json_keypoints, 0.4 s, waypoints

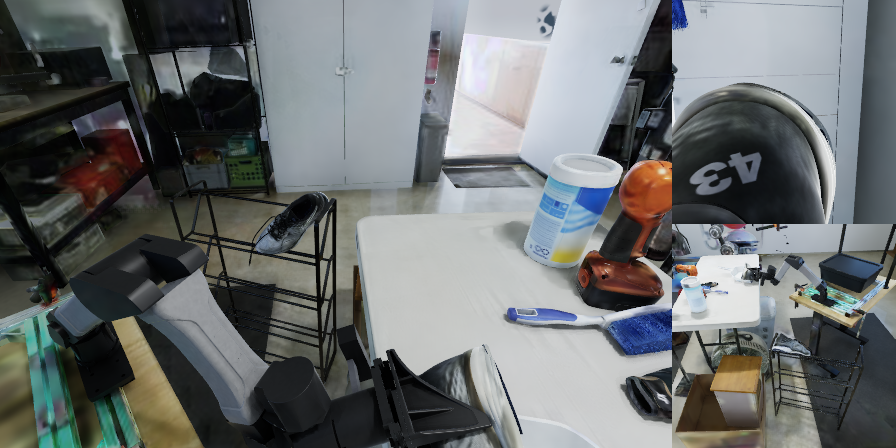R 285 -572 89, 78 -56 29, -22 18 96, 30. Camera 70 -602 448, 57 63 -53, 73 -68 -2
{"arm": {"points": [191.7, -505.1, 55.1, 290.6, -576.6, 65.6, 279.6, -567.6, 113.2]}}

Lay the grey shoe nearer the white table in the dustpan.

{"arm": {"points": [190.1, -504.7, 51.9, 291.5, -573.1, 59.5, 280.4, -566.0, 107.5]}}
